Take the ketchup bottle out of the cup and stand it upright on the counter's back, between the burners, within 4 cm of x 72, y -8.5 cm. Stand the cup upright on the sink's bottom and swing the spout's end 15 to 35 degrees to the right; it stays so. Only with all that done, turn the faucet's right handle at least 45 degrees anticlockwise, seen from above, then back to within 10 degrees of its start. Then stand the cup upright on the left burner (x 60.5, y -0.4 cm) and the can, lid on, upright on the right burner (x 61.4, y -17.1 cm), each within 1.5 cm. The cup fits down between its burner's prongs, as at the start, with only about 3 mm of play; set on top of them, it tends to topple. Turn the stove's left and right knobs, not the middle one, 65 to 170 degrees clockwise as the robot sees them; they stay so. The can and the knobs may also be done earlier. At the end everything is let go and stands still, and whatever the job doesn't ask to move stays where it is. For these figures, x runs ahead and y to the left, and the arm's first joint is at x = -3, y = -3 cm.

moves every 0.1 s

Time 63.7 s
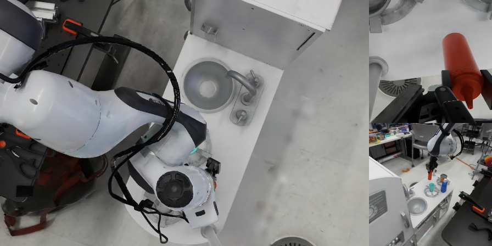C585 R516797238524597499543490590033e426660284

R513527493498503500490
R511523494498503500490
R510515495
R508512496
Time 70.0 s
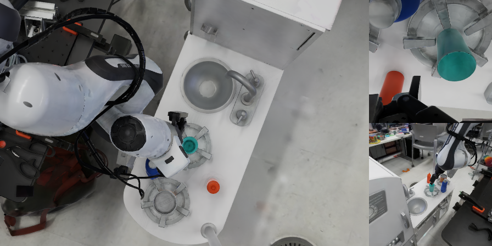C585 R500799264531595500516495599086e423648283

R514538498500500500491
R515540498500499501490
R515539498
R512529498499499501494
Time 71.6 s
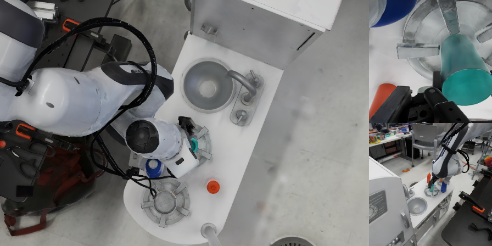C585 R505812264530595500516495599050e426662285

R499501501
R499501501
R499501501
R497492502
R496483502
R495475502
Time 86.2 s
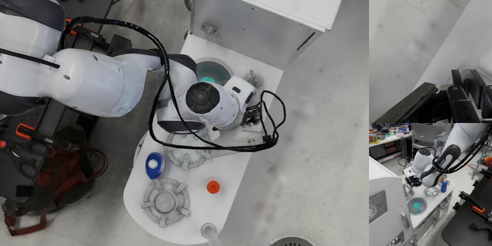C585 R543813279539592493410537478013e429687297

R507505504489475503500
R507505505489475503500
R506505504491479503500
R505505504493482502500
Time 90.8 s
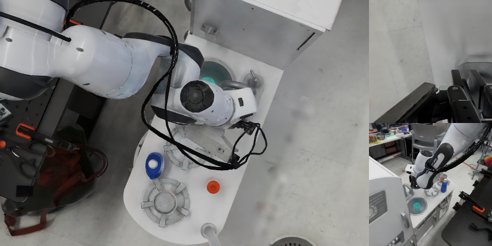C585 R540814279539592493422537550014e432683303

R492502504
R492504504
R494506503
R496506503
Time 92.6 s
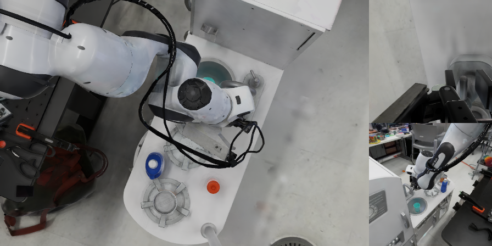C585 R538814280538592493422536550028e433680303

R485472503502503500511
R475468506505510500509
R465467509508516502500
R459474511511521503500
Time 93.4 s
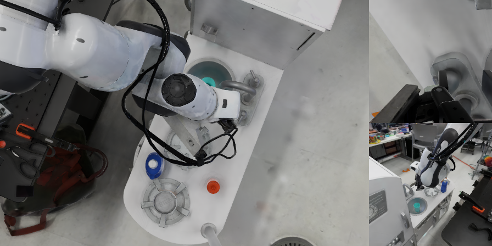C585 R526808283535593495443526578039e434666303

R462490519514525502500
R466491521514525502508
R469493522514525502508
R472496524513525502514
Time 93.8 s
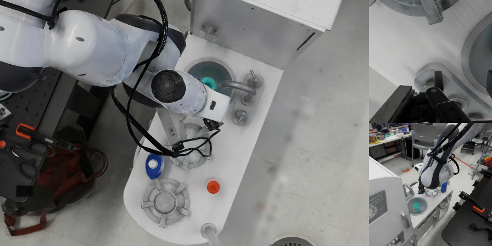C585 R520809289533594499464514592048e434662303

R475498526513525502508
R479501529513525502516
R482504531513525502510
R486501523509518501508
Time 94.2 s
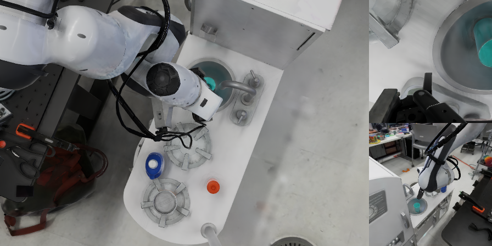C585 R516811297532595503487501599066e434662304

R489504521507516501513
R491506519506514501513
R492507519506514501513
R494506518505512501507
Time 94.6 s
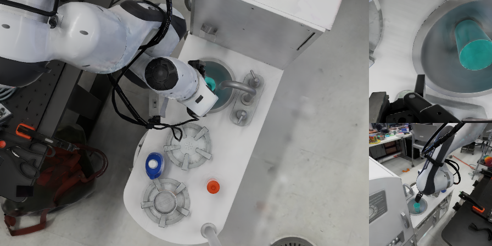C585 R514814302531595506500494600079e435663305

R496505513503509500500
R498504510502508500508
R498504509502508500508
R499504510502508500508
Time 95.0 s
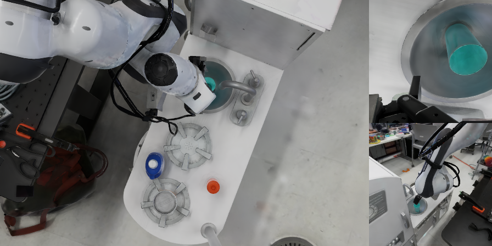C585 R514815305530595506507491599087e435664307

R499504510503507499500
R499504511503507499500
R498503507502506499500
R498501504501504500500
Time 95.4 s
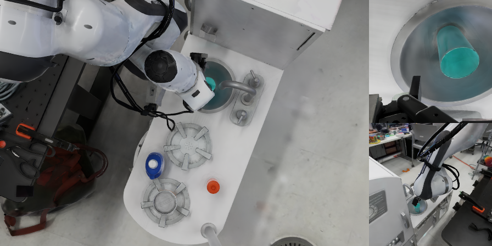C585 R514817307531595507511489599087e435665307

R498500502500503500500
R498499501
R498499502
R497499502
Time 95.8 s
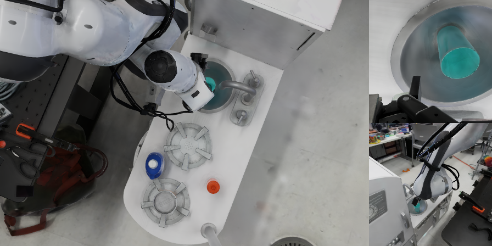C585 R514817307531595507513488598087e435666308

R498499502
R498498501
R498498500
R498499499
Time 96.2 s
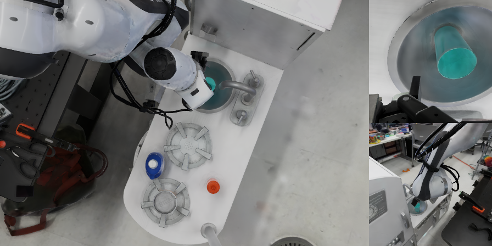C585 R514817308531595507515488598087e435666309

R498499498
R498499498
R498499499
R498499499
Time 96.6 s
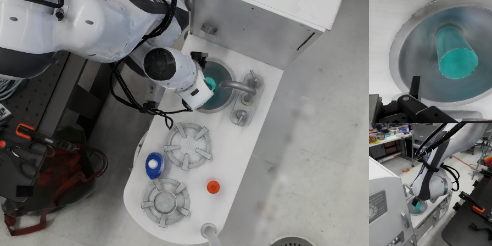C585 R514817308531595506514489598087e435666309

R498499500
R498499500
R501508501
R504517501
R508527502501500500491
R513536503501500500491
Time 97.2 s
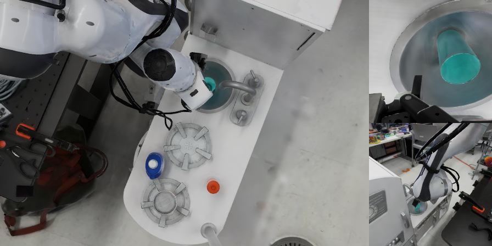C585 R513819308531595506514489598081e435668309

R515539503501500500490
R517540504
R515530504501500500494
R514521503
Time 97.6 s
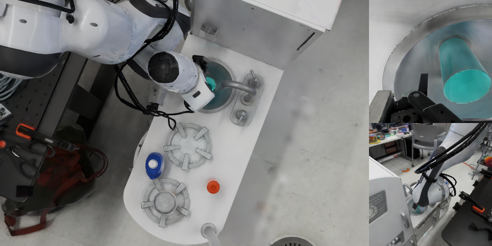C585 R515828308531595506513490599072e435677311

R511513503501501500494
R509508502
R507507502502501500494
R506506502
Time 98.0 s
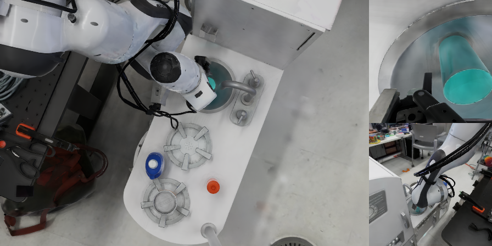C585 R517829308532595506513489599065e435680312

R504506502502501501460
R503505502501501501460
R501503501500501500460
R500502501500500500460
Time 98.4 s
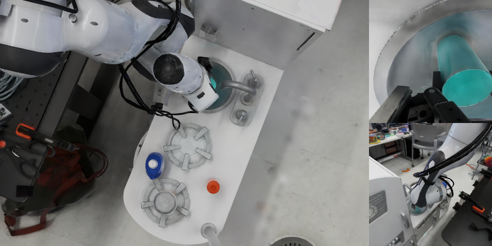C585 R518830309531595507514488598050e435681313

R499502501500500500460
R498501500500499500460
R498501500
R498501500
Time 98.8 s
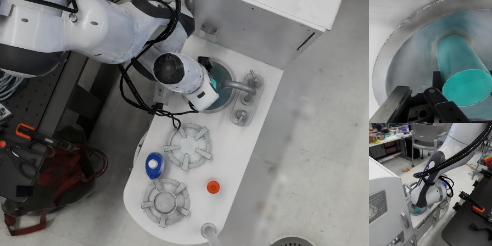C585 R518830309531595507514488598050e435681313

R498501500
R498501500
R494488500
R490474500
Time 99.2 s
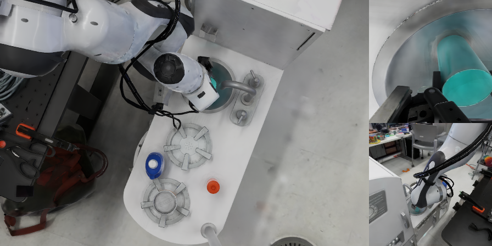C585 R518830309531595507514488598050e435680312

R485455500
R481436499
R481429499
R479428499
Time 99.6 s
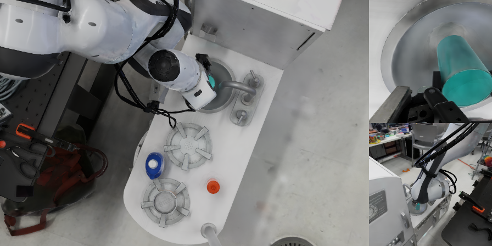C585 R516820309532594507515488598050e435671310

R480445499
R481461499
R484475499
R488483500
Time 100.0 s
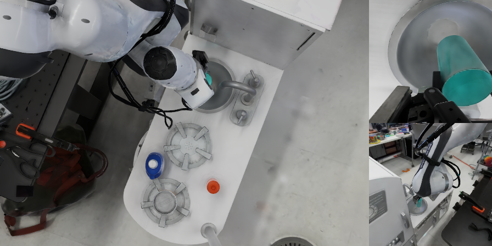C585 R513812308531595508515487598050e435660308

R492485500
R495485499
R495486499
R495489499
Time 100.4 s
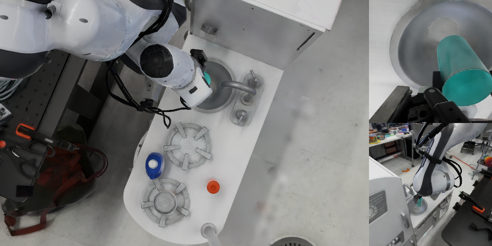C585 R513809308532595507513488598050e435658307

R495494499
R496499500
R498502501
R500503501
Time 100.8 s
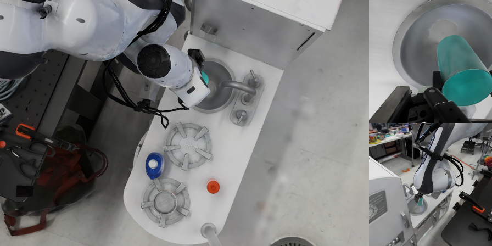C585 R511807308531595507513488598050e434656306

R502503501
R503503500
R503502500
R503502500
R503502500
R503502500
R503502500
R500501485
R497500471
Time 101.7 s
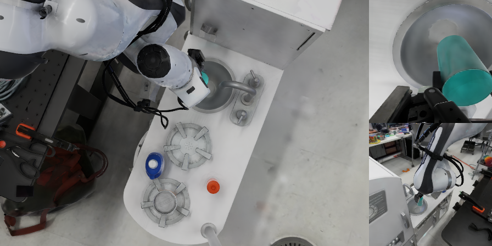C585 R511807307531595507514488598050e434656306

R497500471
R494499462
R493497459
R493496457
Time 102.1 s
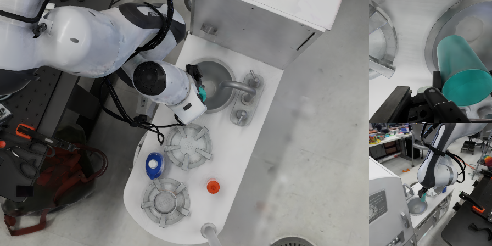C585 R509807296532595505515490598050e432656300

R492495456
R492494456502498501490
R491494457502498502490
R491493460503497502490
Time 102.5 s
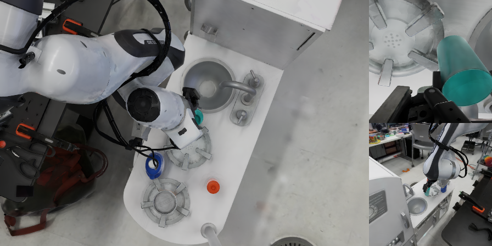C585 R507806281533594503517491598050e429656292

R492492465503497502490
R492492470503497502490
R493493476503497502490
R494494482503497502490
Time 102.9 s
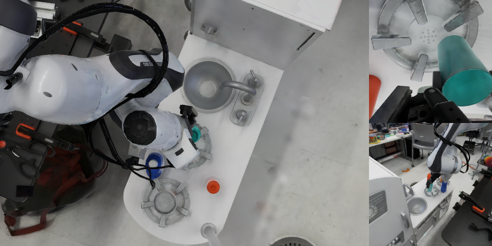C585 R506805270533594503517491598050e426655286

R496495490503497502490
R496499493502497502490
R496501495502496502490
R496503495502496502490
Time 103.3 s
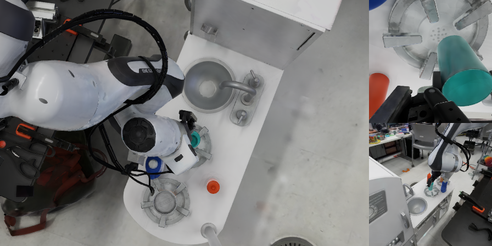C585 R505805268533594504516491598050e425655285

R495505493502497502490
R495507492502497502490
R495509491502497502490
R496510493502497502490
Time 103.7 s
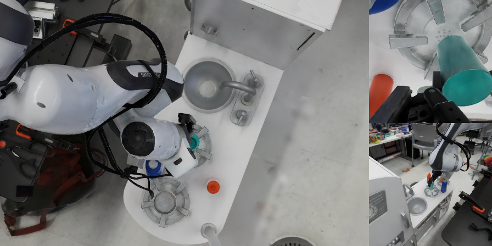C585 R505806266532595504516490598050e425656284

R497508495502497502490
R497506497502498502490
R498505498502498502490
R498504499502497502490
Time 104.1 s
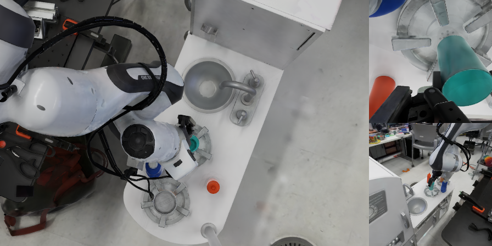C585 R505807265532595504516490598050e425657283

R497504499502497502490
R497503498
R498502498
R499501499
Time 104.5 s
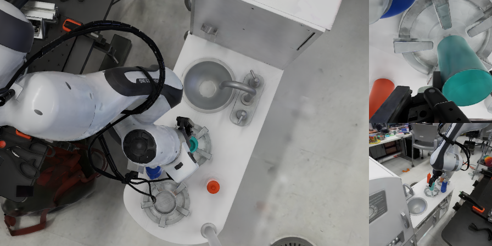C585 R504807264531595506513489599050e424657282

hold
hold
hold
hold
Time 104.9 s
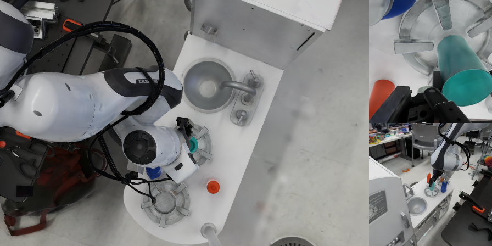C585 R504807264530595507514489598050e424657282

hold
R501503501
R501506501
R501508501
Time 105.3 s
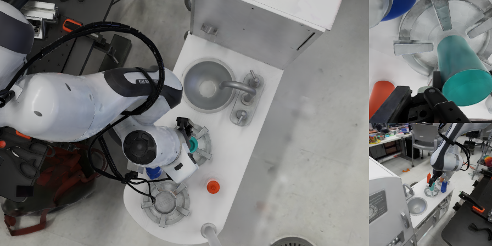C585 R504808264530595507514489598050e424658282

R501510501
R502511501
R502511500
R502508500
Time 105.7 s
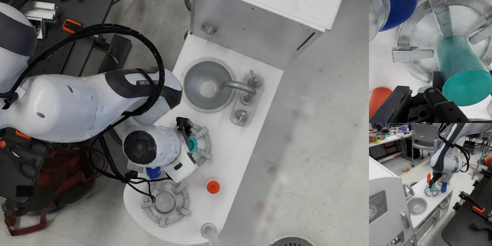C585 R503811265530595507514488598050e424660282

R503505500
R503502499
R503500499
hold
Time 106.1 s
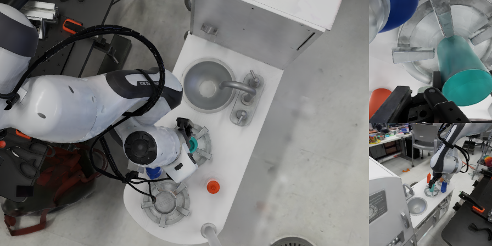C585 R504812265530595507514488598050e424661282

hold
hold
hold
hold
